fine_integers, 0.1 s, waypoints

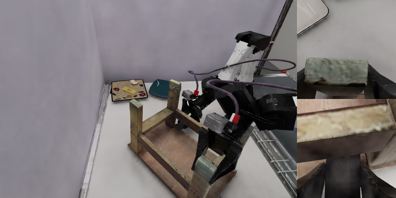R 394 -85 61, 82 44 -36, 47 -88 -1, 37. L 432 247 229, 73 61 -32, 63 -77 -2, 48. Camera 583 472 644, -5 -79 -61, -100 6 0
39416,-8469,6125,-23155,-5701,-15792,3686,43208,24736,22874,-21350,-7441,-15267,4771

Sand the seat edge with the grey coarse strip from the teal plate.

39351,-8521,5767,-23145,-5664,-15883,0,43173,24734,22880,-21284,-7512,-15223,501
